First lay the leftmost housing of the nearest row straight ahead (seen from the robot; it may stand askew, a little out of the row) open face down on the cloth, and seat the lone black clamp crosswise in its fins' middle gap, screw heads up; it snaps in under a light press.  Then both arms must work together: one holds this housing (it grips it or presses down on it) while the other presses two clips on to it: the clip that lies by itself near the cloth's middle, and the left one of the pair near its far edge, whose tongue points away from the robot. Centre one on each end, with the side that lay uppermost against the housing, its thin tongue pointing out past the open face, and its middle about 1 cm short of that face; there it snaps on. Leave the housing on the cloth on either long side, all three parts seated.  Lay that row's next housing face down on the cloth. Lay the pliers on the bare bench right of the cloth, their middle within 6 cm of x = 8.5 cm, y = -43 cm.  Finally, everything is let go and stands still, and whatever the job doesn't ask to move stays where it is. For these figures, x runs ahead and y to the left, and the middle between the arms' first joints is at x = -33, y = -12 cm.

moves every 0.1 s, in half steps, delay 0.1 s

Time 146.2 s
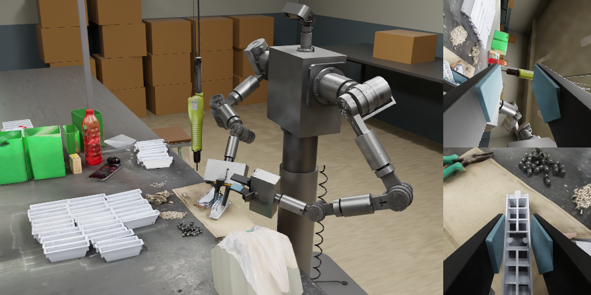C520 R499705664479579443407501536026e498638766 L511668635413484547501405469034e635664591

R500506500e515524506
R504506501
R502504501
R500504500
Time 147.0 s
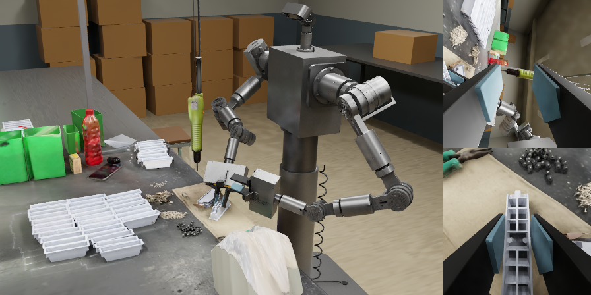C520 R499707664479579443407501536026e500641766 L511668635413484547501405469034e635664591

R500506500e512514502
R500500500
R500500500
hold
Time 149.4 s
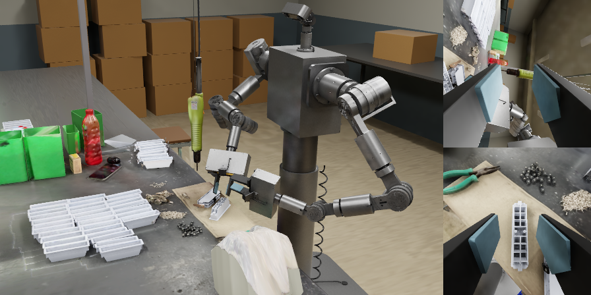C520 R502694667479579442407501536042e497639768 L511668635413484547501405469034e635664591

R511444500496500500500e504504500
R513444499494500500500
R509470499
R503494499
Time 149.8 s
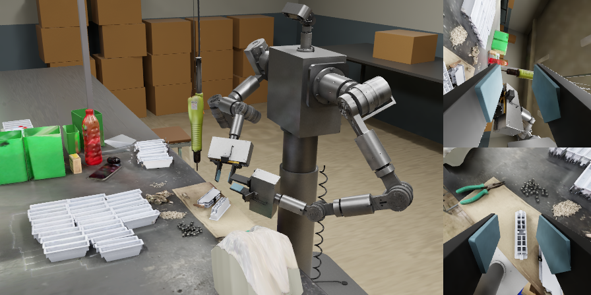C520 R503683667478577440407501536042e496638768 L511668635413484547501405469034e635664591

hold
hold
L498502499e498500499
L489504496497498497500e492500497
L477508494493496495500e487502495
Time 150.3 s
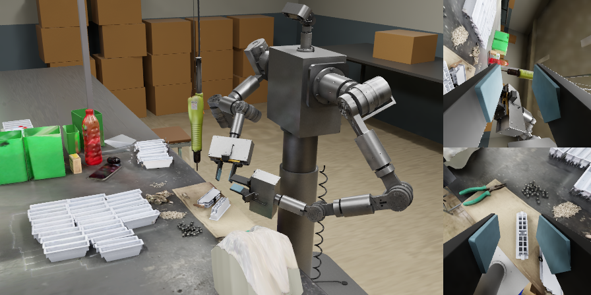C520 R504682667478577440407501536042e496638767 L511670634413485546500405469034e635664591

L467512492491496495500e477502494
L459516489488496491500e471502491
L454518487485496488500e466502489
L449522488483496487500e460500487
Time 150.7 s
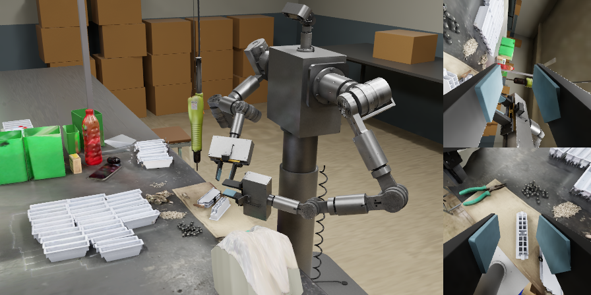C520 R504682667478577440407501536042e496638767 L503674632410495544494403477034e630664589

L448522489481496487500e454498485
L450524490478498483500e451496484
L452524493477502481500e447494482
L456524497477504481500e443490481
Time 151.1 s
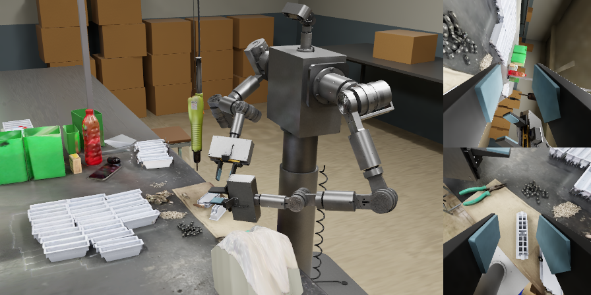C520 R504682667478577440407501536042e496638767 L492680630410514542481402492034e620663586

L464522499475506480500e443488481
L470522500472510479500e440484482
L479522505472514479500e440480482
L489516507472516479500e440476482
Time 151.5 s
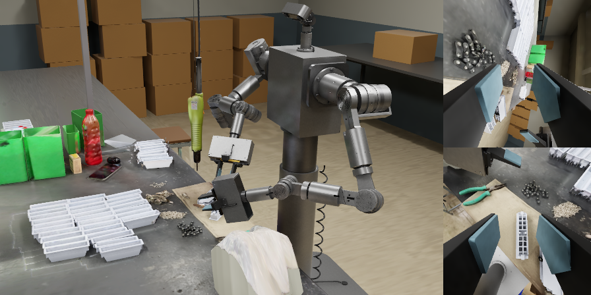C520 R504682667478577440407501536042e496638767 L486687630417538542465407514034e608660582

L500514506472520477500e442474483
L509512503472522477500e444470484
L516506502470522478500e447468482
L524502498469524480500e451466484
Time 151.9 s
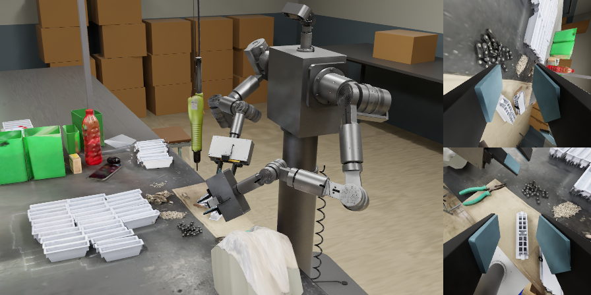C520 R504682667478577440407501536042e496638767 L487691631434562542452422540034e596655578

L529498496473526481500e456466486
L533496493475526482500e460468487
L534494489477524483500e461468490
L533492487478522483500e467470490
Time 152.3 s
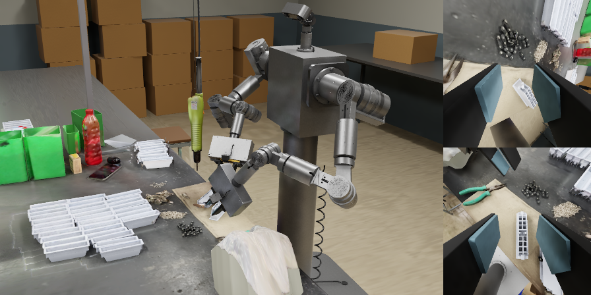C520 R504682667478577440407501536042e496638767 L495692630453579538452440564034e586648575

L531490486480522486500e471472491
L528490487483518489500e477476494
L524490488486514491500e483480494
L516492491491510495500e489486496
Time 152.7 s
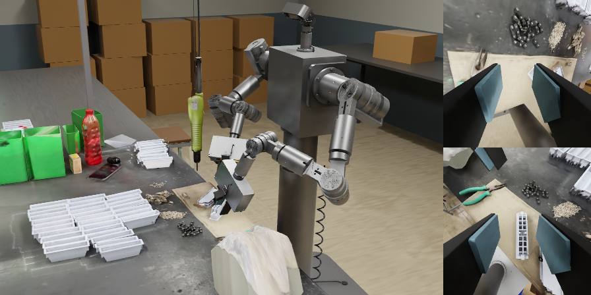C520 R504682667478577440407501536042e496638767 L503691627467589532457456579034e581642574

L507496494494506498500e494492498
Le496496500
hold
hold
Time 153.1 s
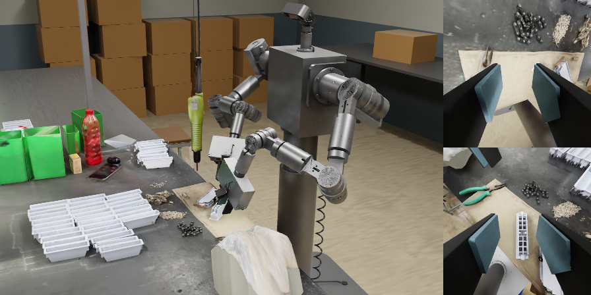C520 R504682667478577440407501536042e496638767 L504690626470591530460459582034e578641574

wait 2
L503510497495506496500e489502507
L510536489477522487500e466504524
L516554480462538477500e439504544
L519548477457548471500e427502554
L518528479461544473500e433498554
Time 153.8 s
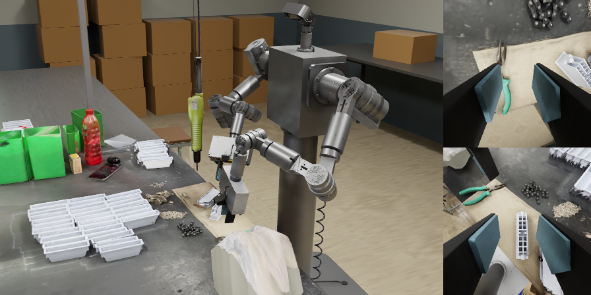C520 R504682667478577440407501536042e496638767 L508699622488598514476483596034e571641579

L509510486475528482500e456496537
L503502497492510493500e484498513
hold
hold
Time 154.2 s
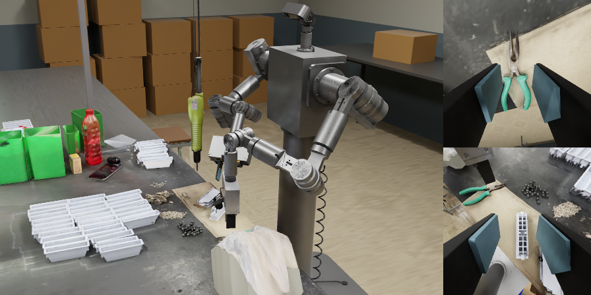C520 R504682667478577440407501536042e496638767 L510702620500600500492500600034e563641586

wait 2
L501522498e508510501
L507564494500498500500e522528504
L514572492e525530503
L510536495e515516501
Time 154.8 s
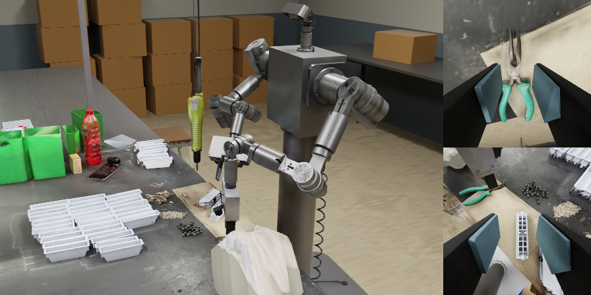C520 R504682667478577440407501536042e496638767 L510709619500600500491500600034e564643587

L503506499
hold
hold
hold
R500500500500500500540 L500502500
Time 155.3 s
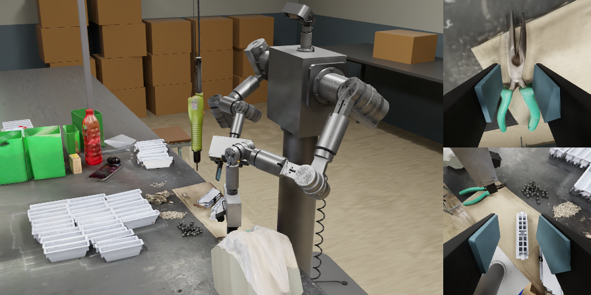C520 R504682667478577440407501536042e496638767 L512712619501600500491500600034e566645587

R500500500500500500540 L500504500
R500500500500500500524 L503506499e510528519
R500500500500500500505 L500506500e512534526
Re513516500 L500506504
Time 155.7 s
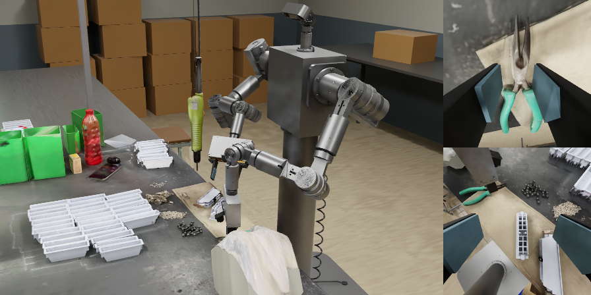C520 R504682667478577440407501536082e497638767 L511713618500600499491501600034e567648589

Re513518500 L502504501
L502504501
L500506500e506520517
L500506500e508522520
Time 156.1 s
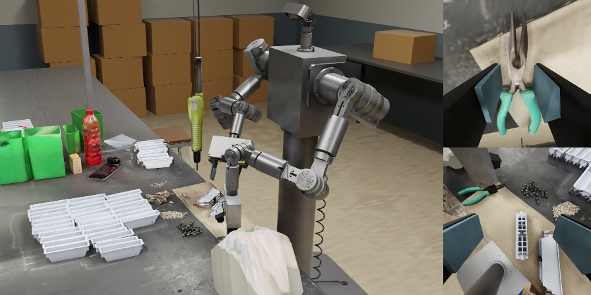C520 R503682667477577440407501536082e498639768 L511713618500600500491500600034e567650591

L500504504500498500500
L500504500
L501506498
L500506500
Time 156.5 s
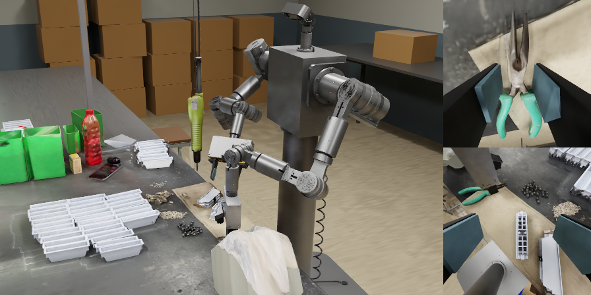C520 R504682667478577440407501536082e498640768 L511714618500600499491501600034e568652593

L500504500e507512511
Re508510501 L502504501e507514511
Re509510499 L501506503
R500500500 L500500500
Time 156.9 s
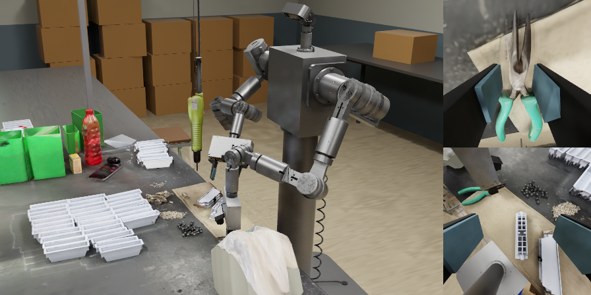C520 R504682667477577440407500536082e499641768 L511715618500600499491501600034e569654595

R500500500 L500500500
hold
hold
L500498500
hold
L500496500
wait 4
L500500500500500500466
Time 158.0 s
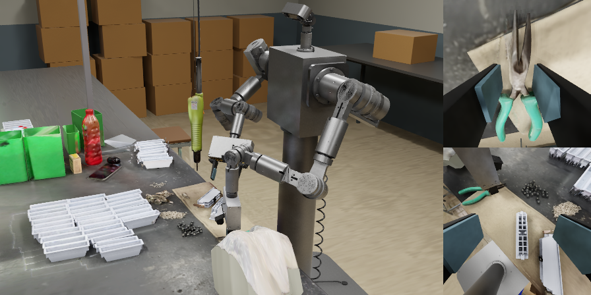C520 R504682667478577440407501536082e499641768 L511715618500600499491501600034e569654595

L500500500500500500466
L500500500500500500481
L500500500500500500482
L500500500500500500482
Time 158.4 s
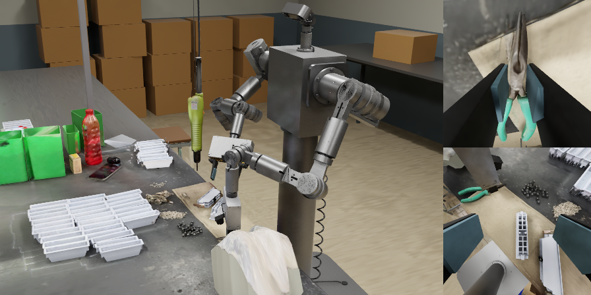C520 R504682667478577440407501536082e499641768 L511715618500600499491501600018e568654595

hold
L493472506
L487444512
L482434515
L482434515
L481436516
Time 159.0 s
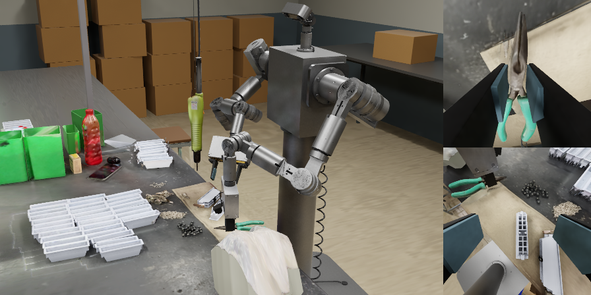C520 R504682667478577440407501536082e499641768 L509704621501600499491501600018e563650596

L481436516
L488462508
L496490500
L500500500
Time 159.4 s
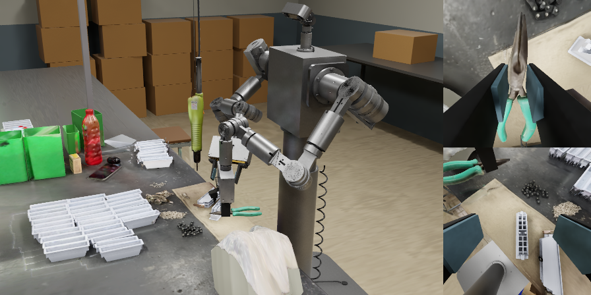C520 R504682667478577440407501536082e499641768 L506694623500600499491501600018e558645597

hold
L499500502500498500490e499502502
L495500509500490500490e497502509
L489502517500478500490e491504518
L487504525499468502490e490508528
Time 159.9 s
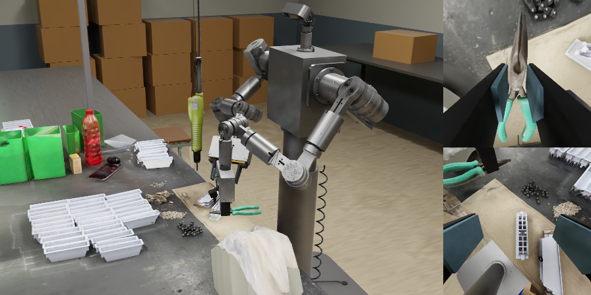C520 R504682667478577440407501536082e499641768 L505694624500600499485501599018e557646599

L484504532501462503490e487508536
L481504540502456501490e483508541
L482502542501452498490e481506546
L483502545500450500490e482506549
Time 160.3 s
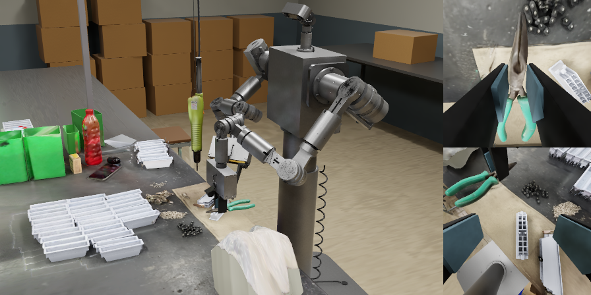C520 R504682667478577440407501536082e499641768 L501694631499600499455500589018e554647606

L482500549502450501490e483506551
L486500550503452499490e485504552
L486500548500452500490e486500548
L490498543500456500490e488500545
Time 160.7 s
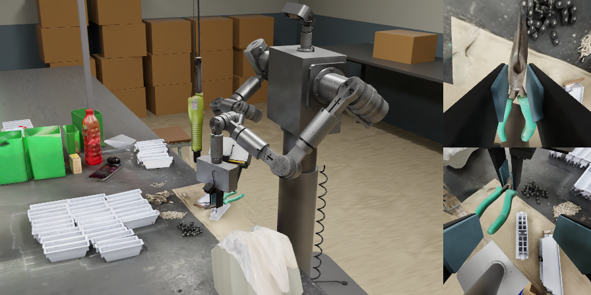C520 R504682667478577440407501536082e499641768 L498694641499600500423500564018e551648617

L492496538501462498490e491500541
L494498532501468498490e492498533
L495498526500478500490e495498524
L497498514500488500490e497500514
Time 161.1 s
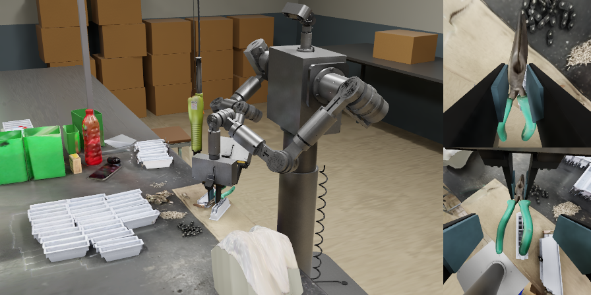C520 R504682667478577440407501536082e499641768 L496694648500600500409500541018e549647625

L500500506e500500506
hold
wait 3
R496522492500504500500e510508497
R487564482500512500500e529522491
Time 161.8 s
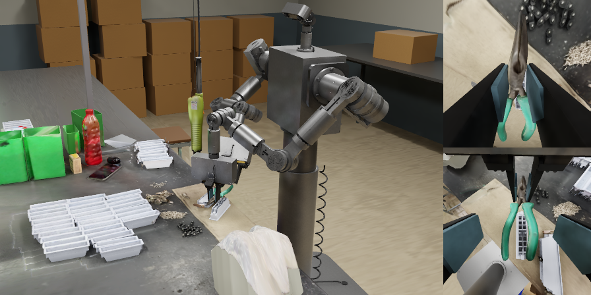C520 R503683666477576440407501537082e500642768 L496694650500600500407500538018e548647626

R488570485500512500500e533524491
R496534494e517512495
R500508500
hold
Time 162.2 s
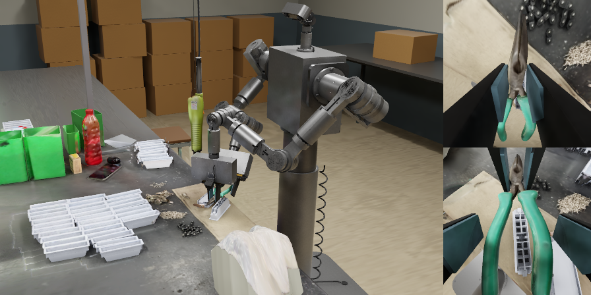C520 R501693664473577442409500542082e504645767 L496694650500600500407500538018e548647626

hold
hold
R500500500500500500460
R500500500500500500460
R500500500500500500460
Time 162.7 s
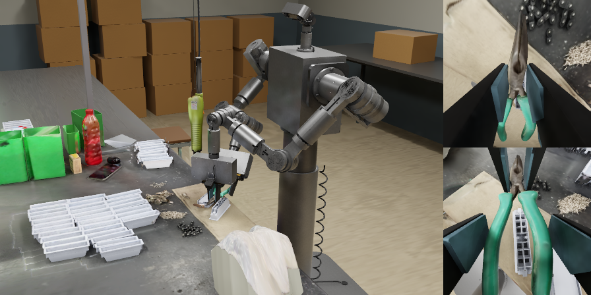C520 R501693664473577442409500542062e504645767 L496694650500600500407500538018e548647626

R500500500500500500460
R500500500500500500460
R500500500500500500460
hold
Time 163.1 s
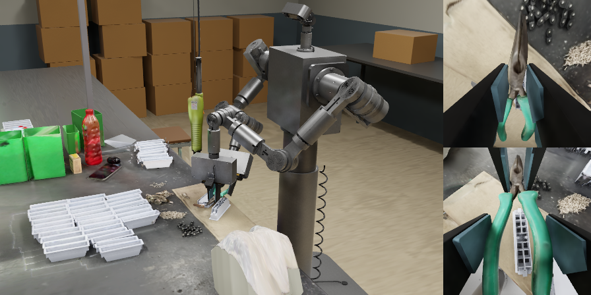C520 R501693664473577442409500542057e504645767 L496694650500600500407500538018e548647626

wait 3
L500500500500500500517
L500500500500500500517
L500500500500500500511
hold
hold
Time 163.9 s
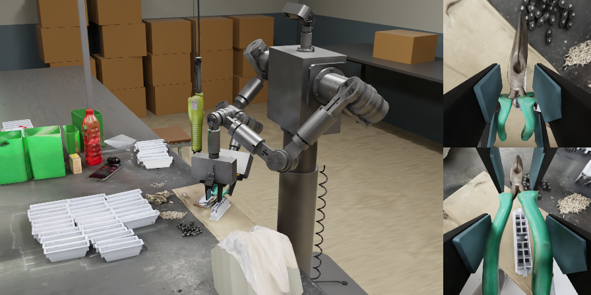C520 R501693664473577442409500542057e504645767 L496694650500600500407500538034e548647626

hold
L502476494
L503452491
L502450477
L504456465e491476454
L508460460e494476447
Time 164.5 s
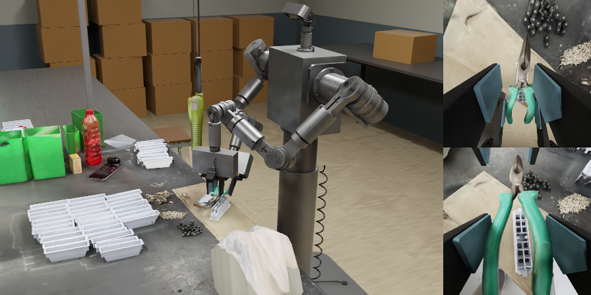C520 R501693664473577442409500542057e504645767 L497686646501600500407501537035e547644624

L508460456
L503476475
L500494496
hold
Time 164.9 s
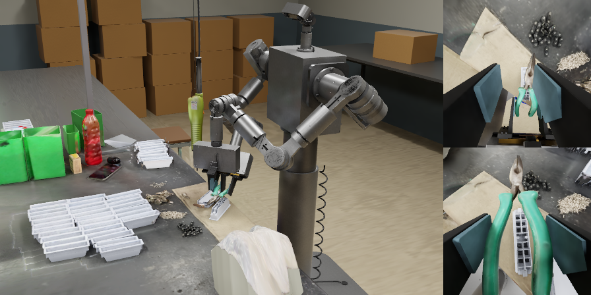C520 R501693664473577442409500542057e504645767 L498679640501600500407501537035e546641617

hold
R497502508501502498490e500506506
R484506530498508493490e500526530
R467512560495514490490e501552560
R445520597493524489490e507570590
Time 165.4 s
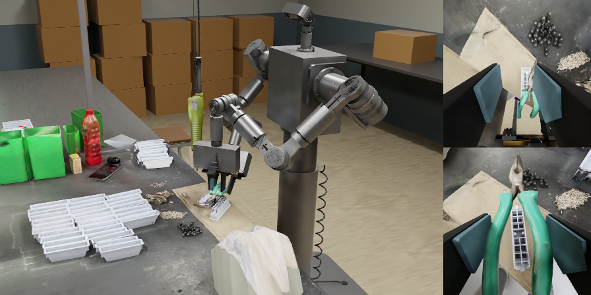C520 R499694668473577441411504546057e505649772 L498679640501600500407501537035e546641617

R425524634493534489490e520580614
R404526671497542490490e536580633
R396526705501548496490e550570642
R400522730504550501490e559554646
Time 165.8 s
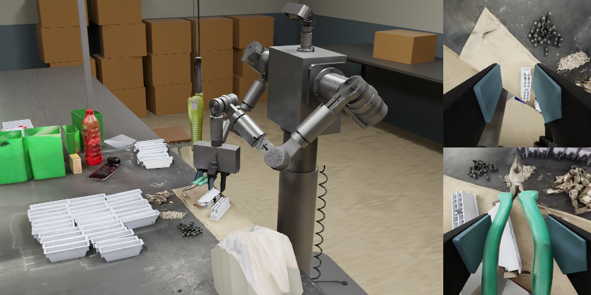C520 R481697701462576448427511568057e510665797 L498679640501600500407501537035e546641617

R414514737509548505490e562536638
R436504719511542506490e557518617
R457496674511532506490e546508589
R478496605507520505490e527502553
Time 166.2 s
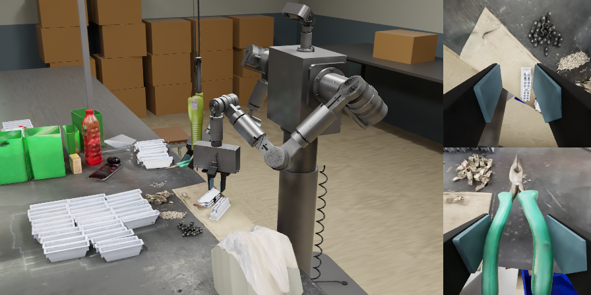C520 R463699749444577469454503589057e521672823 L498679640501600500407501537035e546641617

R495498537501508503490e510500519
R500500506
hold
hold
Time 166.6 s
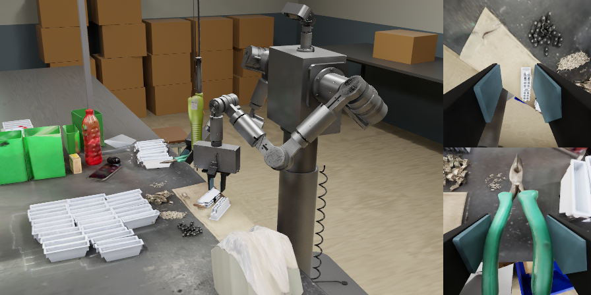C520 R461698758441576474460500592057e525672829 L498679640501600500407501537035e546641617

hold
R497514501e504500508
R495544509e515500523
R495564519e524498534
R497554518e520498527
R500524511e508500512
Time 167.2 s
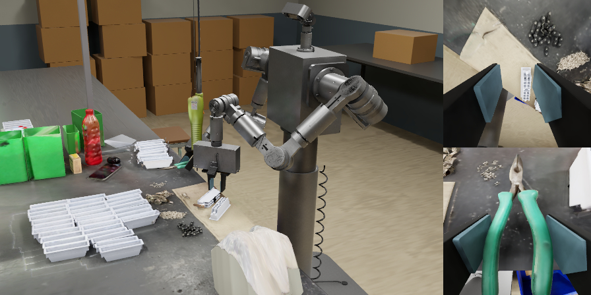C520 R461708759441576473459501591057e527672833 L498679640501600500407501537035e546641617

R500504504
hold
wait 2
R500502500
R500506500
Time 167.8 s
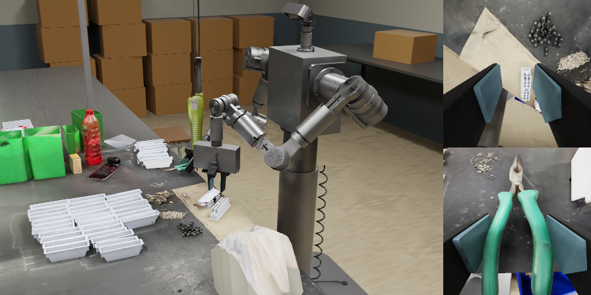C520 R461710760441576474460501592057e528672834 L498679640501600500407501537035e546641617

R500506500
R500504500
R500504500
R500506500
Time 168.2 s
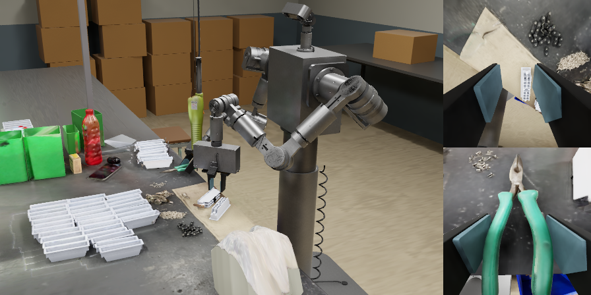C520 R461710760441576474460501592057e529672834 L498679640501600500407501537035e546641617

R500506500
hold
R500504500
R500506500
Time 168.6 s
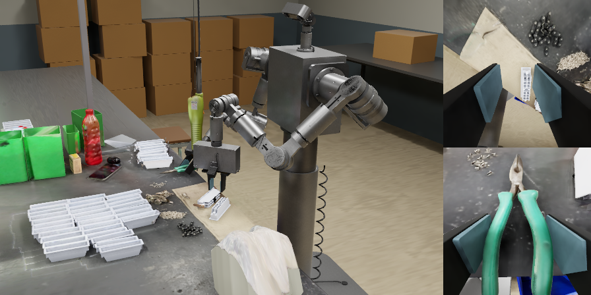C520 R461711760441576474460501592057e529672835 L498679640501600500407501537035e546641617

R500506500
R500504500
R500504500
R500506500
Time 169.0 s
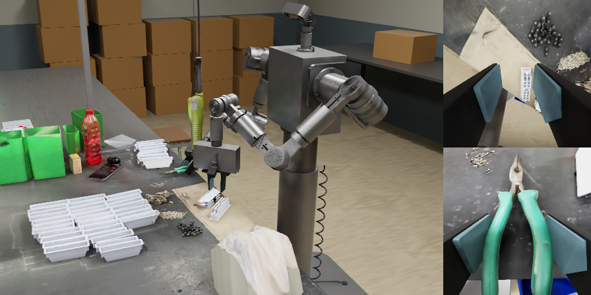C520 R460712760441576474460501592057e529672835 L498679640501600500407501537035e546641617

R500506500
hold
R500504500
R500506500
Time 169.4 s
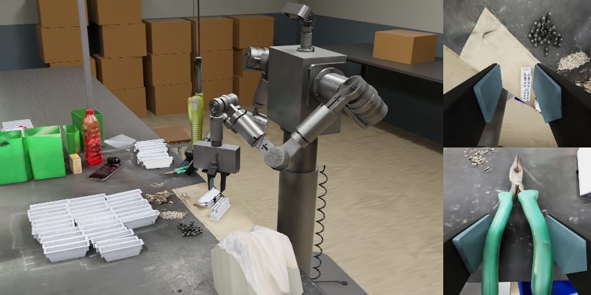C520 R460713760441576473460501592057e529672835 L498679640501600500407501537035e546641617

R501506503
R502504501
R500500500
hold
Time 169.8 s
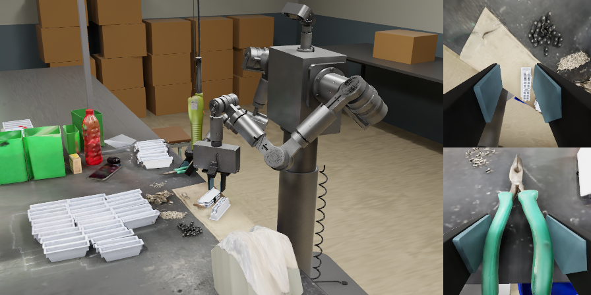C520 R460713760440576473460501592057e530672835 L498679640501600500407501537035e546641617

R502500501
R502498501
hold
R500498500
R500496500
R500496500
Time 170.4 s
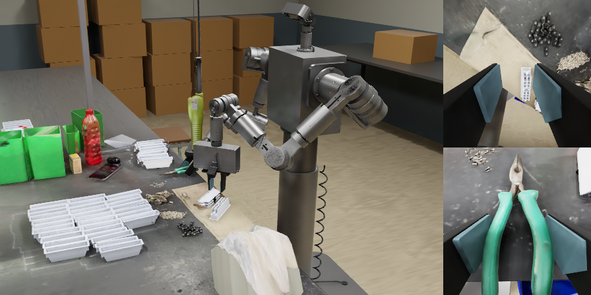C520 R461713760441576473460501592057e530672835 L498679640501600500407501537035e546641617

hold
hold
hold
hold
R500500500500500500526
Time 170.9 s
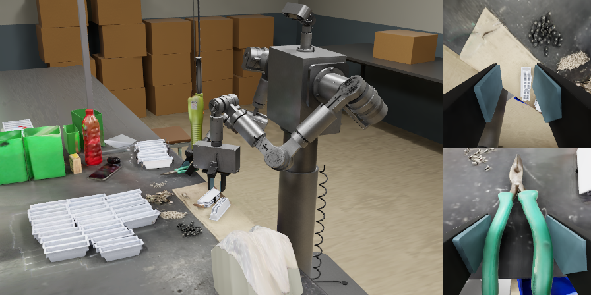C520 R461713760441576474460501592057e530672835 L498679640501600500407501537035e546641617

R500500500500500500526
R500500500500500500519
hold
hold
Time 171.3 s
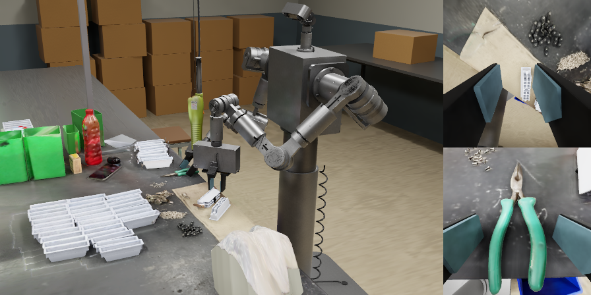C520 R461713760441576474460501592082e530672835 L498679640501600500407501537035e546641617

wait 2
R508478503
R517454506
R518446504
R518446504
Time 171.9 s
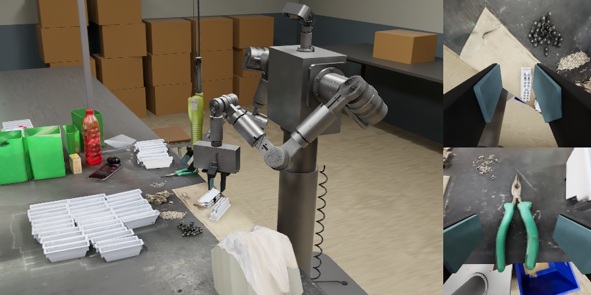C520 R463706762441576474460500592082e529672835 L498679640501600500407501537035e546641617

R518448504
R518448504
R508470501
R501492498e509504493
